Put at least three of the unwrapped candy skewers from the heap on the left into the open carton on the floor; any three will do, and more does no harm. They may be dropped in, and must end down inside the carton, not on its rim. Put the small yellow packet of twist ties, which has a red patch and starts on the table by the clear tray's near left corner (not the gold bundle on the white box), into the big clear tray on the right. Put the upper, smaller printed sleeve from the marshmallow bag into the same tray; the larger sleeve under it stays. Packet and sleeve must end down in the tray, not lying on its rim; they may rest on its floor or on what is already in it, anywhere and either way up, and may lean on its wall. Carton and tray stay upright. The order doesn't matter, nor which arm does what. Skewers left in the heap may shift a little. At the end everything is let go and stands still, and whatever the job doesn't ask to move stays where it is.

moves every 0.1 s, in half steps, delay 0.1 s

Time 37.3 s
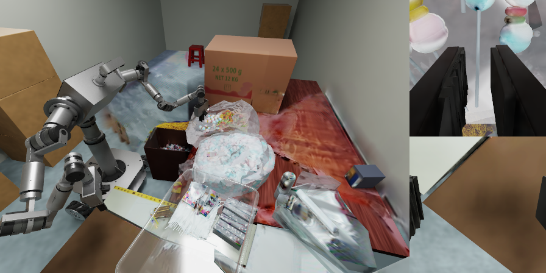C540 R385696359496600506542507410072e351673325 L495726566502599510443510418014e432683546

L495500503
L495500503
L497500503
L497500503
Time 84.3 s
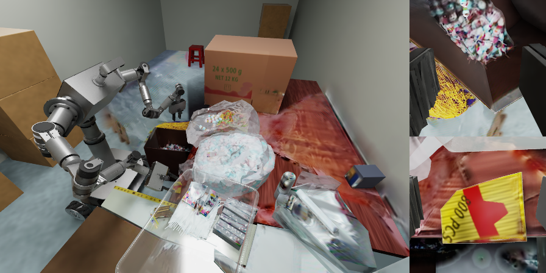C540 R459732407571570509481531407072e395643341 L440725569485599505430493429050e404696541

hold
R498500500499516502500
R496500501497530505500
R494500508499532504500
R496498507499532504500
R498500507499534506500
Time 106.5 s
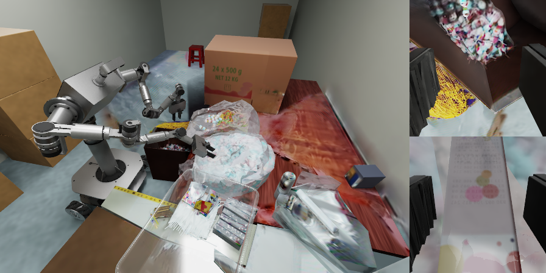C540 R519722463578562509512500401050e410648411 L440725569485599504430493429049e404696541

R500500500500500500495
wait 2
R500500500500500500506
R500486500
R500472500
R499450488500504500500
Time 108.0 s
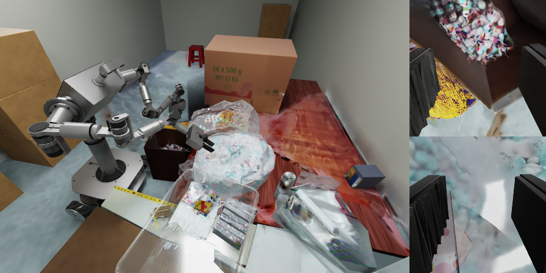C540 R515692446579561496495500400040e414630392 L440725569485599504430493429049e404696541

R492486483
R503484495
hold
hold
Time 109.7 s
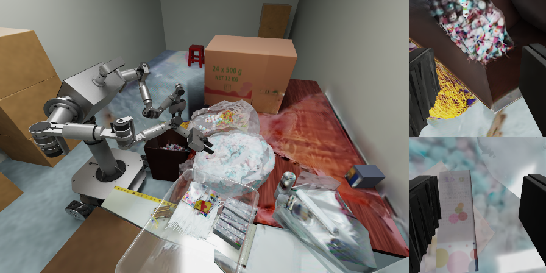C540 R514702452576564503504500400052e414636395 L440725569485599504430493429049e404696541

R497524515500494502500
R499522515500494502500
R499520515500494502500
R498518511500496502500
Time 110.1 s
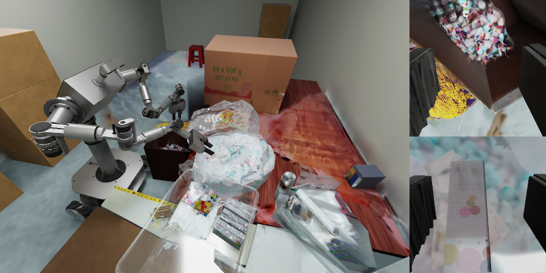C540 R514707456575565507510500400056e414638396 L440725569485599504430493429049e404696541

R498512507
R499512504
R501514506500498502500
R501516506
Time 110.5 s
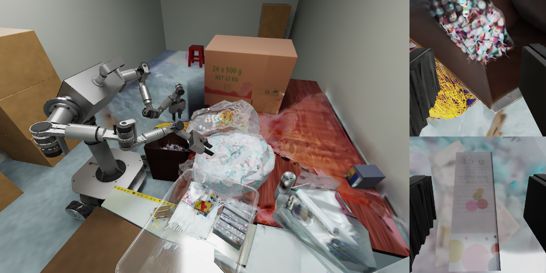C540 R514710457574566509511501401056e414640398 L440725569485599504430493429049e404696541

R501514504
R499512504
R500510502
R500510502500498500500
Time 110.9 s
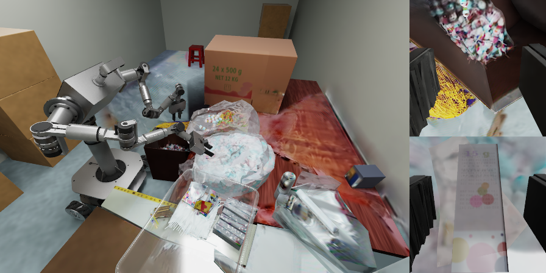C540 R514713458574567509512501401056e413641399 L440725569485599504430493429049e404696541

R500508502
R500506500
R500506500
R500506502
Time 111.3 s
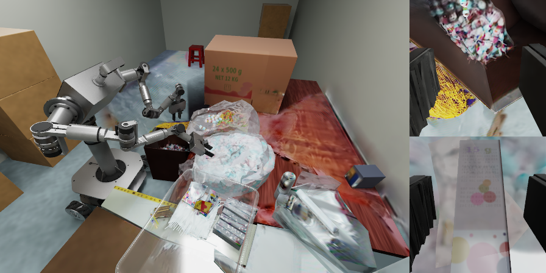C540 R514714459574567510512501401056e413642400 L440725569485599504430493429049e404696541

R500506500
R500506500
R502506500
R502506500
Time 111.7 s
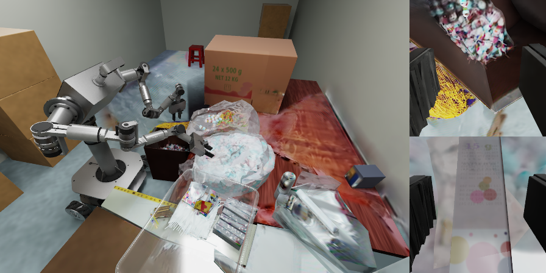C540 R514716459574567510512501401056e413643400 L440725569485599504430493429049e404696541

R500504500
R500504502
R500504502
R500506500
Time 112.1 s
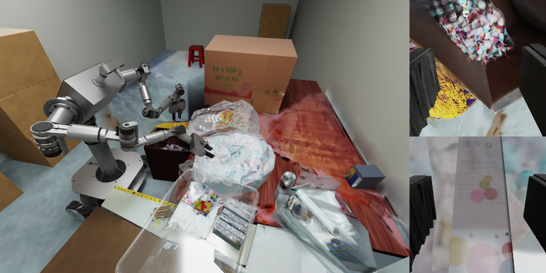C540 R514716459574567510512501401056e413644401 L440725569485599504430493429049e404696541

R500506500
R500504500
R500504500
R500504500
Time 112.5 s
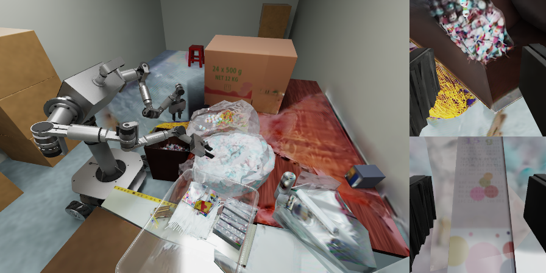C540 R514717459574567510512501401056e413644401 L440725569485599504430493429049e404696541

hold
hold
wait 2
R502502501
R504502501
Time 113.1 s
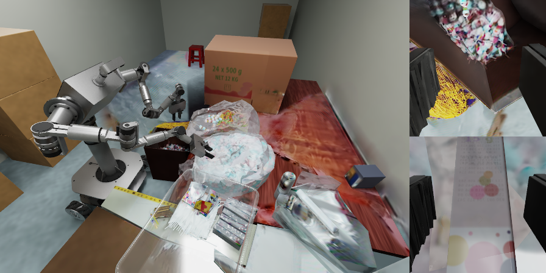C540 R515718459574567510512501401056e413645401 L440725569485599504430493429049e404696541

R504502501
R504502499
R502502500500500498500
R504502499
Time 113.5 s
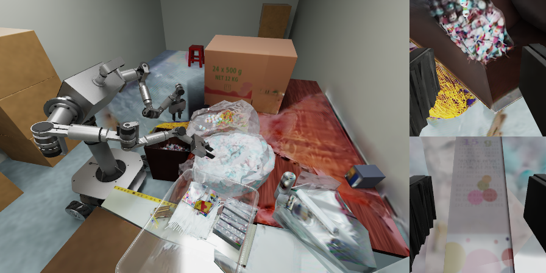C540 R516718459574566510512501401056e412645402 L440725569485599504430493429049e404696541

R504504501
R504504501
R504502501500500498500
R504502499
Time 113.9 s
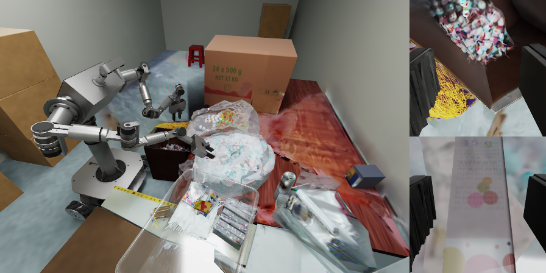C540 R517719459575566510513501401056e412646403 L440725569485599504430493429049e404696541

R502504500
R502502500501500498500
R504502501
R504504501
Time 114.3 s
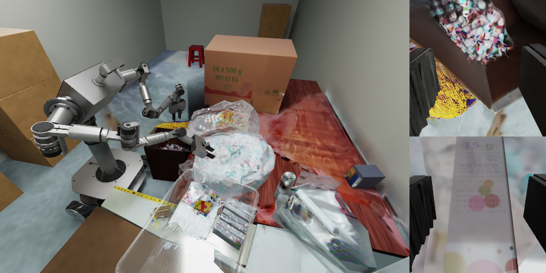C540 R517719459576565510512501401056e412646404 L440725569485599504430493429049e404696541

R504502499
R502502500
R500504500
R498506500
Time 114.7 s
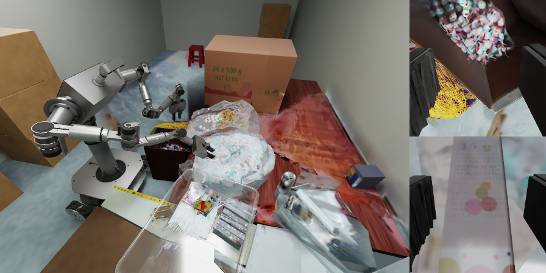C540 R518720459576564510512501401056e412647405 L440725569485599504430493429049e404696541

R500506500
hold
hold
R500504500
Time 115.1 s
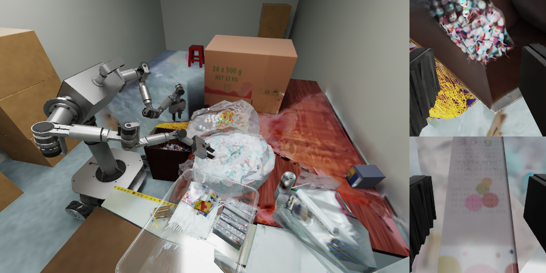C540 R518721459576564510512501401056e412647405 L440725569485599504430493429049e404696541

R500506500
R500504500
R500504500
R500506500
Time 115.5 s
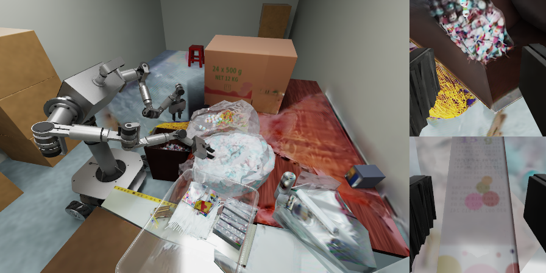C540 R518721459576564510512501401056e411647405 L440725569485599504430493429049e404696541

R500500500
R500500500
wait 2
R500502500
R500504502
hold
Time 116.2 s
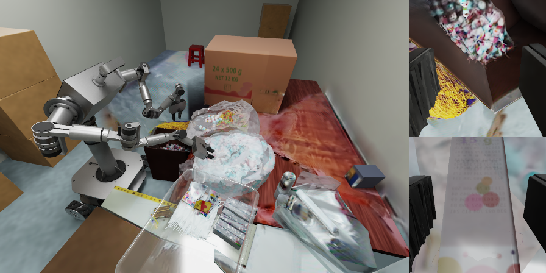C540 R518722459576564510513501401056e411648406 L440725569485599504430493429049e404696541

hold
hold
hold
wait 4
R500500500500500500484
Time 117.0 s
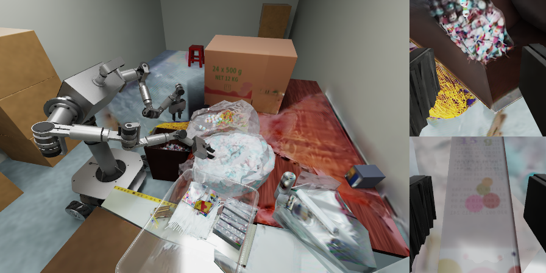C540 R518722459576564510513501401056e411648406 L440725569485599504430493429049e404696541

R500500500500500500484
R498502500500500500495
hold
hold
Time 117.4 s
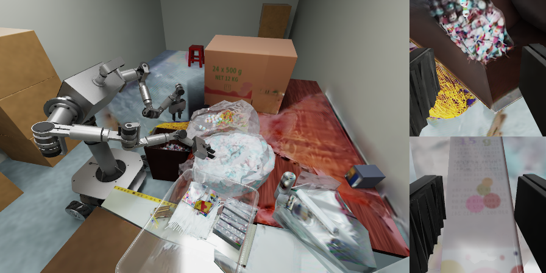C540 R519722459576564510513500401044e411648406 L440725569485599504430493429049e404696541

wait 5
R500500500500502500494
R500500500500500500494
R500500500500500500495
R500500500500500500505
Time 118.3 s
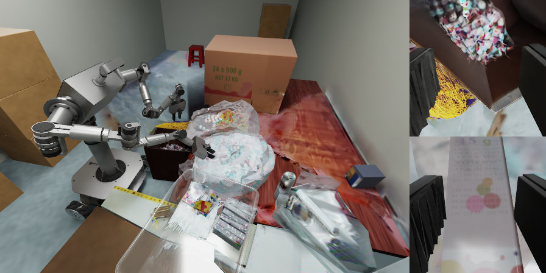C540 R519722459576564510512500401043e411648406 L440725569485599504430493429049e404696541

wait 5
R500496500
R500492500
R500490500
R500486498
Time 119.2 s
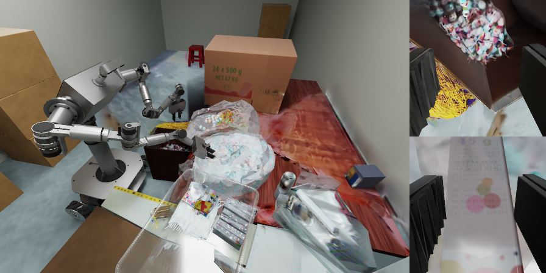C540 R518721459576564510513501401043e411647406 L440725569485599504430493429049e404696541

R502484500
R502486500
R500492500
hold
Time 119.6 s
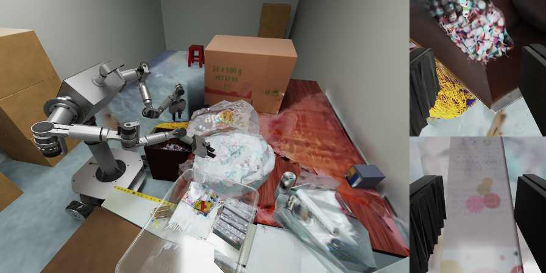C540 R518719459576564510513501401043e412646405 L440725569485599504430493429049e404696541

hold
hold
R500484498
R498470499
R498452500
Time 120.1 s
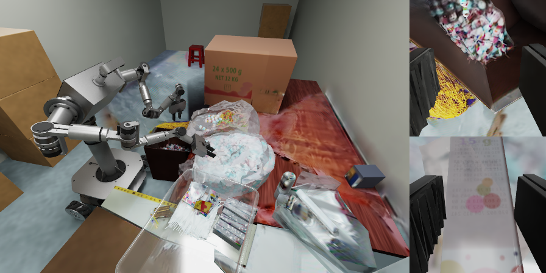C540 R518716459576564510513501401043e412644403 L440725569485599504430493429049e404696541

R496440499
R496436499
R498434499
R496434484500504498500
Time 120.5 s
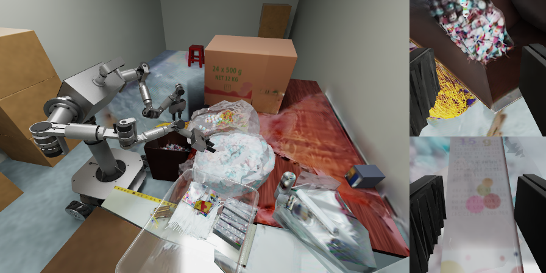C540 R516704459576564510513501401043e414638398 L440725569485599504430493429049e404696541

R494434475501508498500
R493436454500512498500
R494442442500516498500
R494444440501518498500
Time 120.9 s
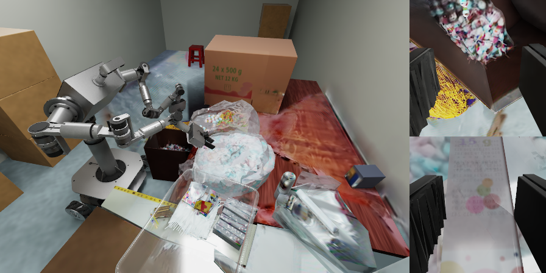C540 R515691452577564504505501400043e414630392 L440725569485599504430493429049e404696541

R493444438500518498500
R493442436500516498500
R493442438500516498500
R493442436500518500500
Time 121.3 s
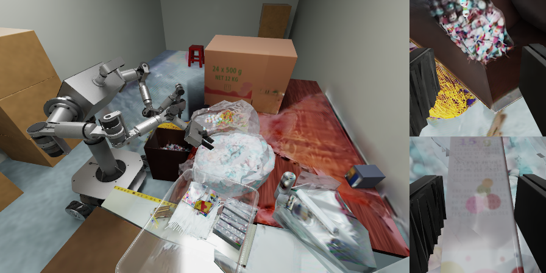C540 R513679438577563494492501400043e413623385 L440725569485599504430493429049e404696541

R491442438502518500500
R496466466501510498500
R500490492
hold
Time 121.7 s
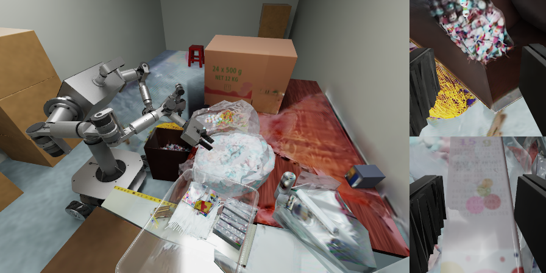C540 R511670428577563487482501402043e412618379 L440725569485599504430493429049e404696541

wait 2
R506512482e499506488
R516546430500504500500e495520456
R520588363500508502500e486538417
R508626305501510504500e469550382
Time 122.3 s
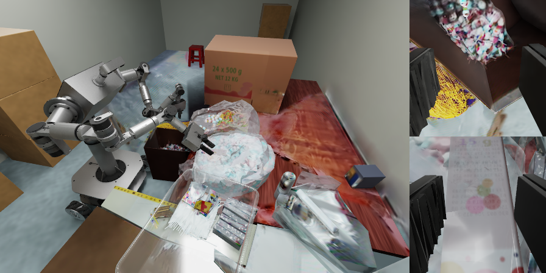C540 R514677418577563487481502402043e411621373 L440725569485599504430493429049e404696541

R483652269501512506500e451554364
R452656260500512508500e433550366
R422648270500510508500e420540375
R404630297500510510500e417528395
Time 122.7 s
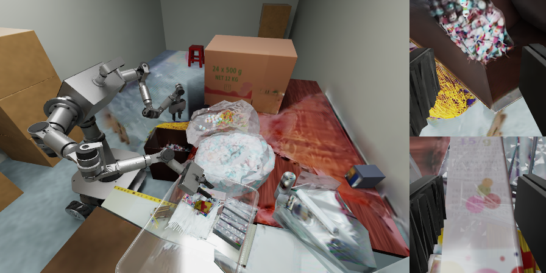C540 R508708371573566482473502404043e400631347 L440725569485599504430493429049e404696541

R409596347500508510500e430516424
R438556404499506506500e454508456
R475520463e482502484
R494504493
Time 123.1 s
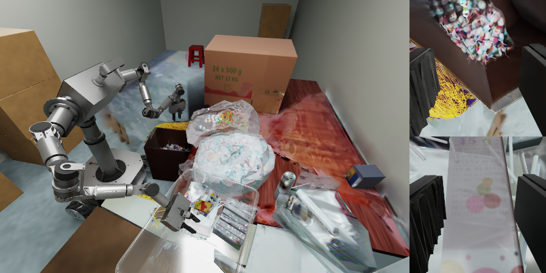C540 R493726343568570478469501405043e387635332 L440725569485599504430493429049e404696541

hold
hold
hold
R500500500500500500514
R500500500500500500513
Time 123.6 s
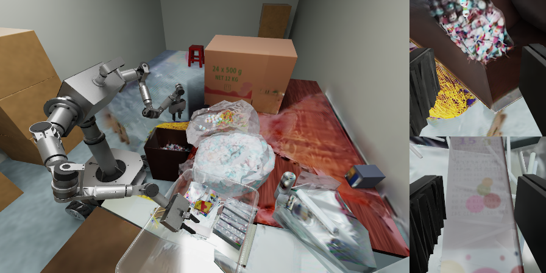C540 R492726343568570478469501405048e387635332 L440725569485599504430493429049e404696541

hold
hold
hold
hold
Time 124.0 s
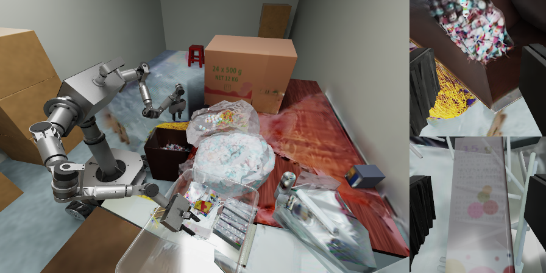C540 R492726343568570478469501405057e387634332 L440725569485599504430493429049e404696541

R500484500
R500468500
R493440504
R481418507
R471406509
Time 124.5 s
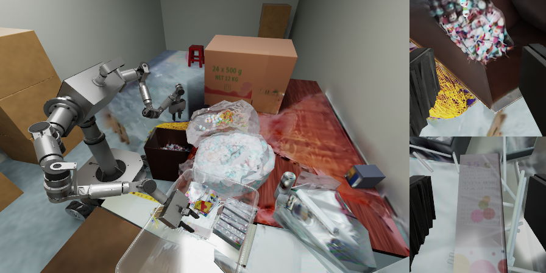C540 R491717344568570478469501405057e384631329 L440725569485599504430493429049e404696541

R464398513
R460396514
R460396514
R481440507
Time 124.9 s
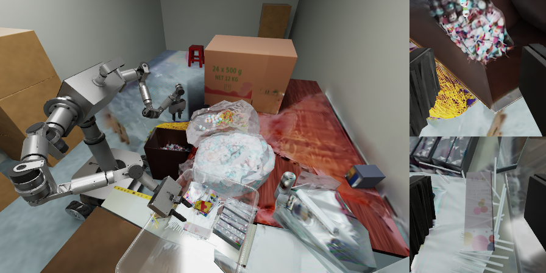C540 R482696346568570478469500405057e375625323 L440725569485599504430493429049e404696541

R499484502
hold
hold
hold
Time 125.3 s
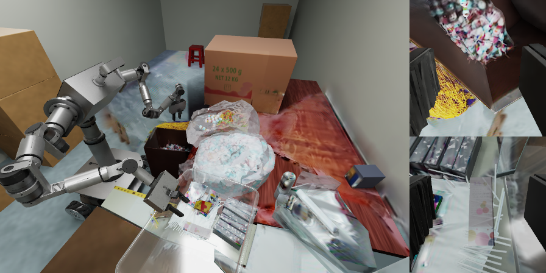C540 R481690348569569479469502405057e373623322 L440725569485599504430493429049e404696541

hold
hold
hold
hold
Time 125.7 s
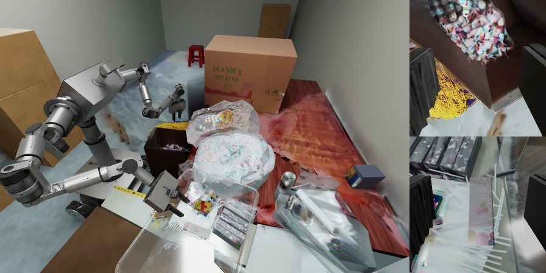C540 R481690348569569479469502405057e373623322 L440725569485599504430493429049e404696541

hold
hold
hold
hold
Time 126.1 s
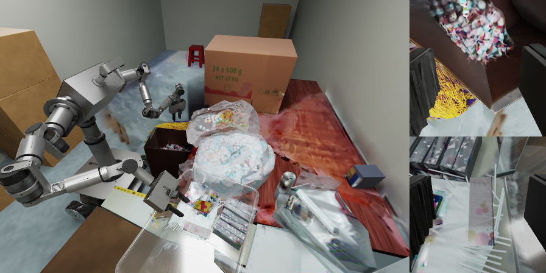C540 R481690348569569479469502405057e373623322 L440725569485599504430493429049e404696541

hold
hold
hold
hold
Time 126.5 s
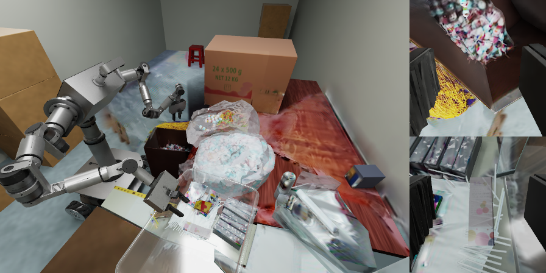C540 R481690348569569479469502405057e373623322 L440725569485599504430493429049e404696541

done
